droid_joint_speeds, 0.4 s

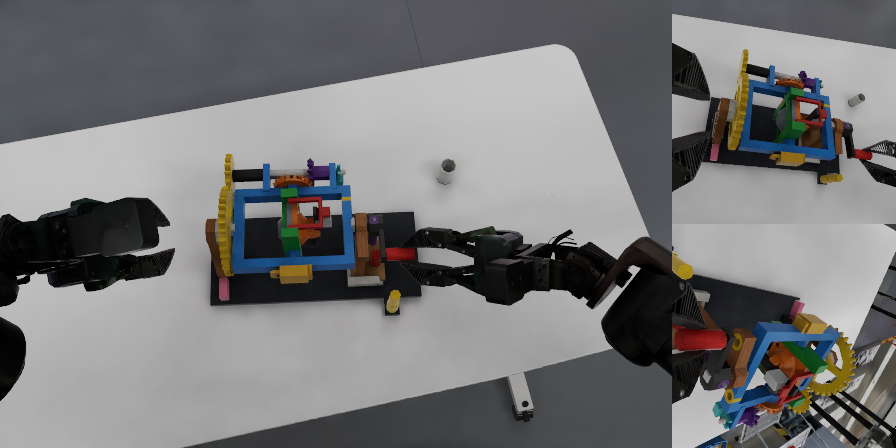R joints -13 -69 34 -104 -16 -13 33, 449 -187 157, 40 76 -51, 86 -12 49, 19. L joints -78 60 -61 -128 25 60 -58, 472 127 316, 29 -45 -85, -95 -3 -31, 29. Camera 149 -28 1099, 36 -7 -93, -18 -98 0

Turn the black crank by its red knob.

[0.00, 0.00, 0.00, 0.00, 0.00, 0.00, 0.00, 0.95, 0.00, 0.00, 0.00, 0.00, 0.00, 0.00, 0.00, 0.69]
